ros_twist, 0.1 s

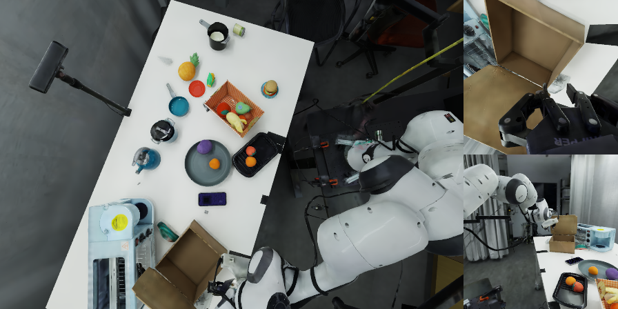R 804 374 212, 55 27 -79, -78 51 -36, 43. Camera 668 -52 886, -2 -10 -99, -98 18 0

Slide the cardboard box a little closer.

twist: {linear: {x: -0.014, y: -0.012, z: -0.071}, angular: {x: 0.15, y: 0.45, z: -0.46}}
gripper: {position: 0.042}
